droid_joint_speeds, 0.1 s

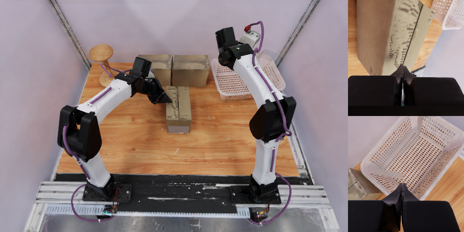R joints 18 121 122 -52 47 46, 522 -252 248, 64 -56 -52, -69 -72 -7, 1. L joints -22 103 83 -35 25 -54, 372 55 174, 33 -59 -74, 29 -69 67, 0. Camera -117 14 859, 51 2 -86, 2 -100 -2

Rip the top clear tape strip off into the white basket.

[-0.11, 0.18, -0.27, 0.30, -0.24, 0.12, 1.00, 0.00, 0.00, 0.00, -0.01, 0.00, 0.00, 1.00]
